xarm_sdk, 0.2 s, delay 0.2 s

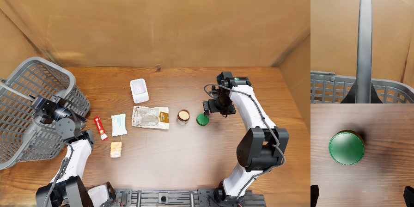R 368 -253 120, -1 0 -100, 2 -100 0, 92. L 310 470 371, 38 85 35, 86 -47 21, 5. Camera 31 38 858, 47 1 -88, 0 -100 -1
right.set_servo_cartesian([367.6, -252.8, 120.1, -179.8, 0.5, 1.3])
right.set_gripper_position(768)
left.set_servo_cartesian([310.2, 470.0, 370.6, 30.5, -65.9, -147.0])
left.set_gripper_position(42)

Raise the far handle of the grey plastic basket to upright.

right.set_servo_cartesian([367.7, -252.8, 120.1, -179.8, 0.4, 1.3])
right.set_gripper_position(766)
left.set_servo_cartesian([331.1, 468.4, 340.9, 23.3, -66.5, -141.4])
left.set_gripper_position(0)
